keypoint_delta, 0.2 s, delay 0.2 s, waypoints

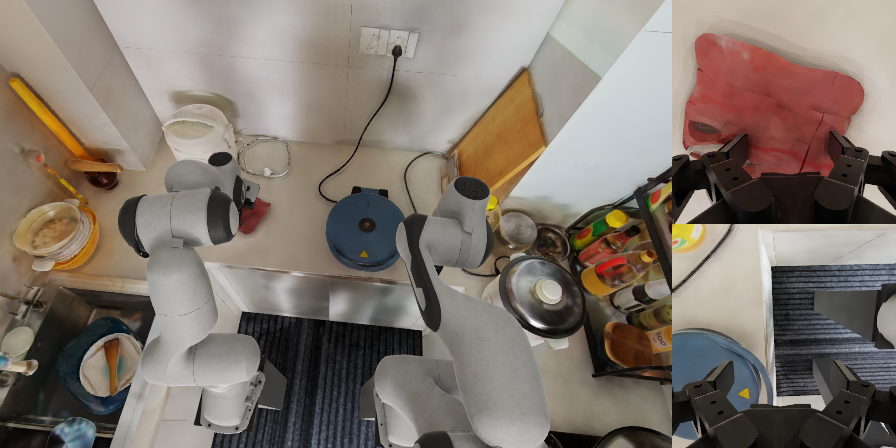R 272 898 389, -2 100 -3, -12 -3 -99, 85. L -327 1177 684, 0 100 0, -18 0 -98, 70. Camera 1405, 2 88 48, 100 -2 0

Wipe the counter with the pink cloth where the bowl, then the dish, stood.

L487503508503499499499501499
